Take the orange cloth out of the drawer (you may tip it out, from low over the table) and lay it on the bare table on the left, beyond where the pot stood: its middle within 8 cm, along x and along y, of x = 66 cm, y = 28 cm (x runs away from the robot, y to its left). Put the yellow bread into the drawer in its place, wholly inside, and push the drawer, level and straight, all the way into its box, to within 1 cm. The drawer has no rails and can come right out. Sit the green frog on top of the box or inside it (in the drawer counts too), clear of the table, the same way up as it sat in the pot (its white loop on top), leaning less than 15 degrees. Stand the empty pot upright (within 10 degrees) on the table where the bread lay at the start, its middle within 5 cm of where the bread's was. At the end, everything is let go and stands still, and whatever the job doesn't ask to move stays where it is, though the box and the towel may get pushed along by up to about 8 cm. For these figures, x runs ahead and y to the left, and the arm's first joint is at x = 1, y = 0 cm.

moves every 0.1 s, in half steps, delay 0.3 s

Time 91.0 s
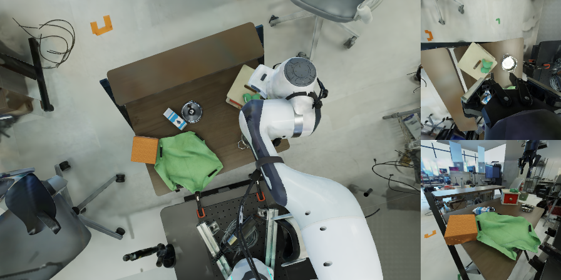C586 R543725294500600500520500402050e549620181

R500500504
R500500504
R500500504
R500500504
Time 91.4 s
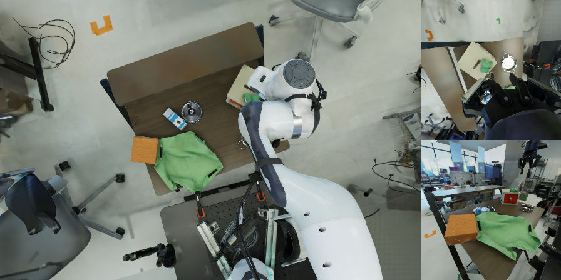C586 R543725294500600500520500402050e549620181

R500500504
R500500504
R500500504
R500500504
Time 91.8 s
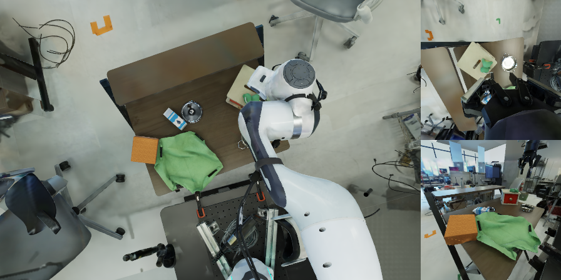C586 R543725294500600500520500402050e549620181

R500500504
R500500504
R502500504
hold
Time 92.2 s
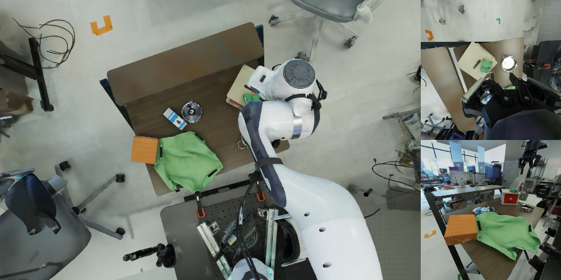C586 R543725294500600500520500402050e549620181

hold
hold
hold
hold
